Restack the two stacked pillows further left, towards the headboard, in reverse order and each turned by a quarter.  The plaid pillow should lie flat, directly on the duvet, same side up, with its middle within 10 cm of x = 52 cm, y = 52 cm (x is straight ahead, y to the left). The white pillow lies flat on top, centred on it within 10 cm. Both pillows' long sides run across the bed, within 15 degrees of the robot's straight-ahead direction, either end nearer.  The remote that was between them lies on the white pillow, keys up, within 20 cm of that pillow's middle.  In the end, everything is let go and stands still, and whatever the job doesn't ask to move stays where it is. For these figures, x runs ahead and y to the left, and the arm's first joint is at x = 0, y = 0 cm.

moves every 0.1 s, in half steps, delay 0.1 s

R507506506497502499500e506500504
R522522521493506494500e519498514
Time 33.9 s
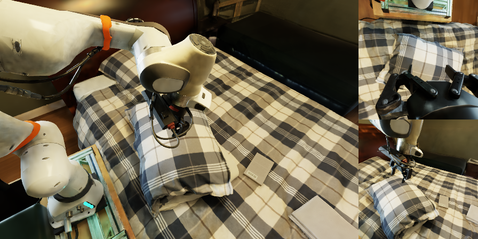C548 R492629359471595510451476584088e400537316

R542546545485514491500e541498531
R563576576478522483500e563498550
R576604603474526478500e584502569
R580626627472528475500e597508586
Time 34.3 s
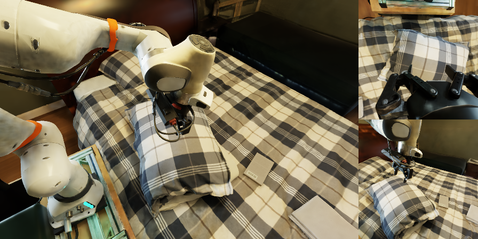C548 R498635365477597508455483588088e405536319

R573638643476530473500e604516596
R560640653483530474500e603524599
R545634652490528476500e597530595
R532618638495524478500e584532585
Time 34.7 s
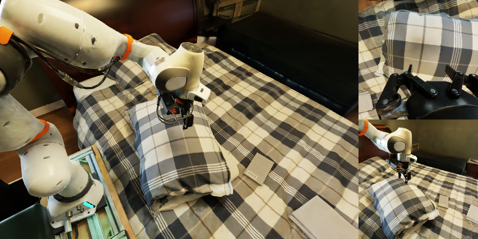C548 R506654387490600500466497594088e417538332

R523594616500520483500e567530570
R516564582501516487500e546524550
R517532547501510491500e527514528
R516508519500506494500
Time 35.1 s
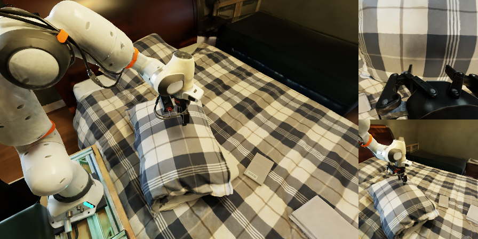C548 R507670404498600500474499597088e427542341

R517496506500504496500
R514492503
R512494502
R511496500
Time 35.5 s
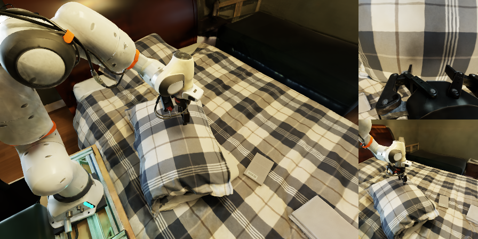C548 R508670406499600501475499597088e428543343

R508496499
R506498498
R504500498
hold
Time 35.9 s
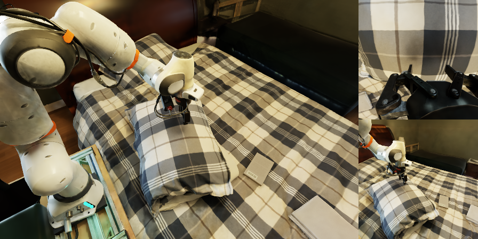C548 R509670406500600500476500597088e428543343

hold
hold
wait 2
R498530501498500501493
R499560503498500501493
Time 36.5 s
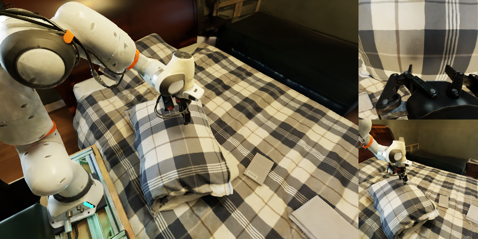C548 R509670406500600500477500597087e429543343

R499562503498500501495
R499580503
R496588502
R496570502
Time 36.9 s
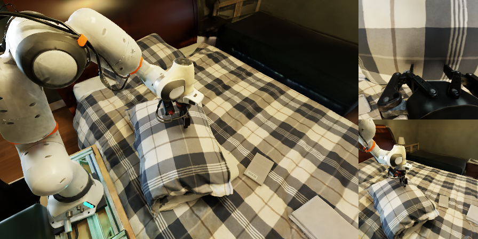C548 R509680406500600500477500597081e433546347

R496554500
R495536498
R497524499
R497520499
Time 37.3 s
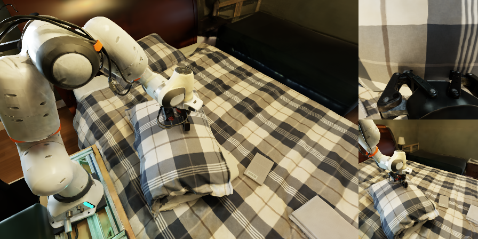C548 R509687406500600499477500597081e437548349

R497524497
R497530497
R497530497500500500460
R495528498500500500460
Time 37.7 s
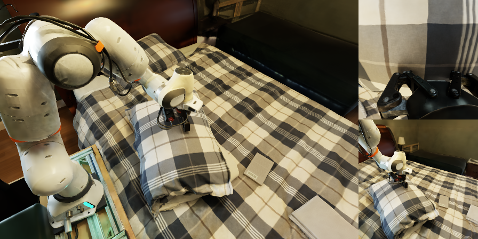C548 R509688407500600500477500597080e437548350

R494526496500500500460
R491528495499502503460
R491532493499502503460
R491532493499502503460
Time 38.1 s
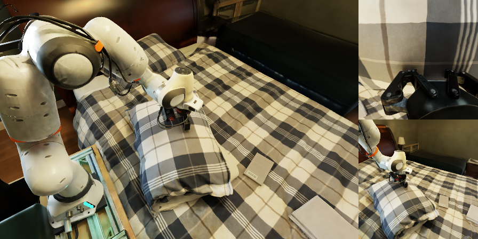C548 R510687407501600500476500597064e437548350

R491532493499502503460
R491532493
R491532493
R491532493
R491532493
R491490493
R491448493
R491406493
R491372493
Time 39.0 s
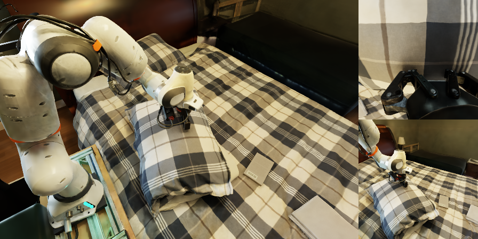C548 R510685407501600500477500597063e435547348

R491338495
R491318495
R487356494
R484402493
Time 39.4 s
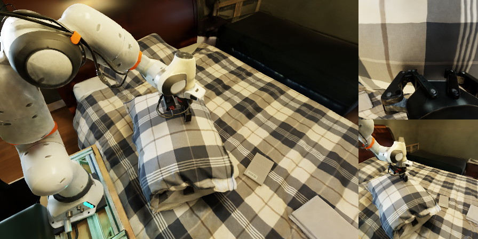C548 R511668407501600499477501597063e430543344

R482448492
R483474494
R485482495
R488482496
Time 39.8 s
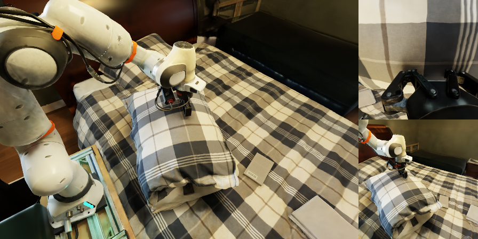C548 R510661406501600499477501597063e425541341

R491480499
R494482500
R496488502
R496494502
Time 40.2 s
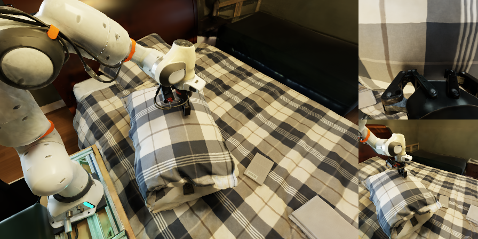C548 R509659406500600499477501597063e424541340

hold
R500506500
R500506500
R500506500
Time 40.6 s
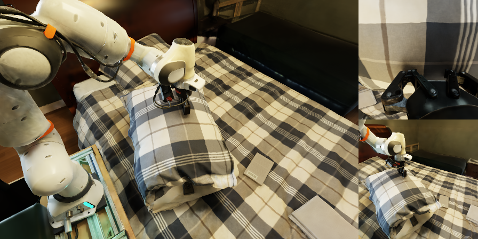C548 R509658406500600500478500598063e424540340

R503504501
R503502501
R503502501
R503502503
R504502505e503502503
R503502514500502500490e507504508
R501504530500506500490e512506514
R501504549500512500490e518510523
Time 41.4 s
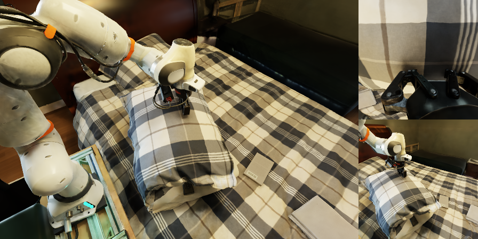C548 R508659406499600500477500597063e424541340

R500506574500520500490e525516535
R500508595500528500490e530522548
R496512614500532500490e535528559
R489516627498536501490e537532569
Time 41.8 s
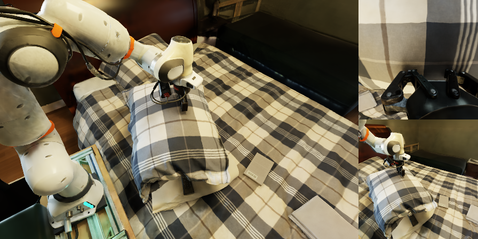C548 R507659414500600501484499599063e425542343

R485518638498540501490e538538577
R477522645497544503490e536544584
R469526653497548503490e532550590
R459530659494550502490e528556596
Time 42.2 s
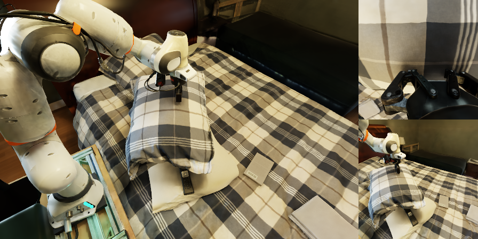C548 R502661433500600502501498600063e429546351

R448534664494552502490e522562601
R438538666494554502490e515568606
R427542666494554500490e507572607
R417544663494554500490e499576608
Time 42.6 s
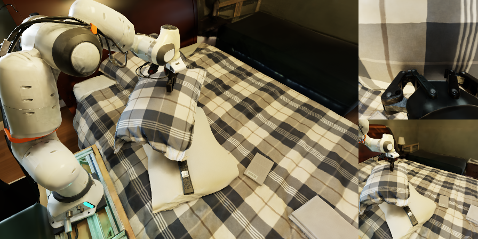C548 R493665456498600502525498597063e431552363

R407548659493554499490e492580607
R400552653495554498490e482584604
R395554644495554498490e476586600
R389556636495552498490e470588596
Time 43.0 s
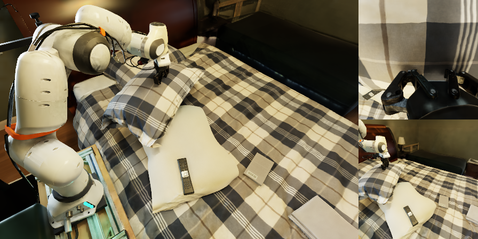C548 R476670478498600502547499588063e429561376

R386554624492552497490e463590590
R386554613494550496490e460590583
R389552603494546496490e455588576
R392552591493544494490e455584570
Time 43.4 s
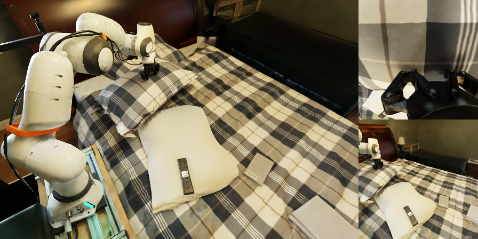C548 R458677495497600502566500575063e425570386

R400550579493540494490e456580561
R409546567495536493490e457576554
R420542558495532493490e460568544
R434536546495528493490e465558536
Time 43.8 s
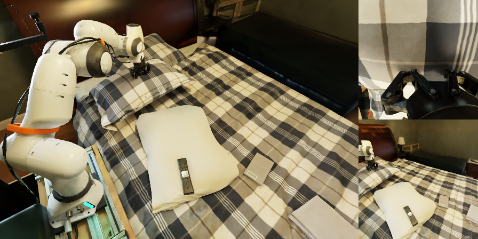C548 R439683506497600501579502561063e419580394

R452530535495522493490e471550529
R471522525497518493490e477538522
R487516516497512493490e483528516
R497512508497508493490
